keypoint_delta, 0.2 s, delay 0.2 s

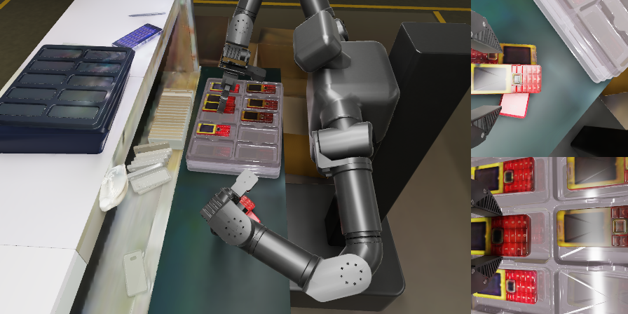R -57 909 1057, -25 97 3, -13 -1 -99, 56. L 5 942 583, 11 88 47, 73 25 -64, 74. Camera 1032, 0 76 65, 100 0 0

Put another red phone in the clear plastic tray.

R499505501497501483502501517 L496506503502496502508502496
